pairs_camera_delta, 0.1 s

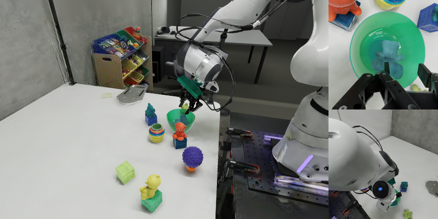R 102 -2 969, -39 72 57, -56 -68 48, 53. Camera 640, 0 -84 -54

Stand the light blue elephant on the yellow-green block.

position x=-5 y=+22 z=+2 rotation rx=-2.5 ry=+0.4 rz=+3.2 grip=+1
